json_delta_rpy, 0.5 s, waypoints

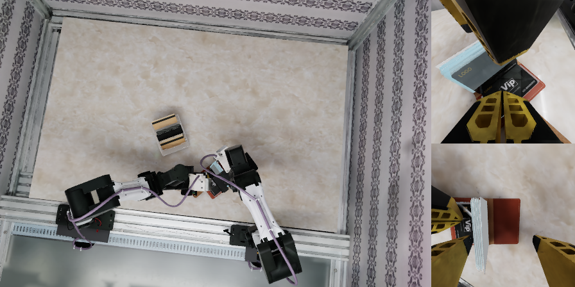R 216 -186 55, 22 18 -96, 70 -71 2, 92. L 177 -101 20, 18 -77 -61, -98 -11 -15, 0. Camera 55 -150 1451, 18 2 -98, 11 -99 0

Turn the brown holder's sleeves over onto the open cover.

{"right": {"position": {"x": -11.3, "y": 5.3, "z": -5.9}, "rotation": {"roll": 1.6, "pitch": 1.4, "yaw": -0.5}, "grip": 1.00}, "left": {"position": {"x": -1.8, "y": 5.8, "z": -9.4}, "rotation": {"roll": 2.1, "pitch": 1.0, "yaw": 0.0}}}
